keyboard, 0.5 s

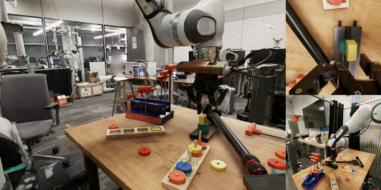R 208 189 578, 1 100 1, -78 0 63, 30. Camera 277, 0 21 98, 100 2 0

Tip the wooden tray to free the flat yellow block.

> a69 r57 w7 i5 e10 l9 z14
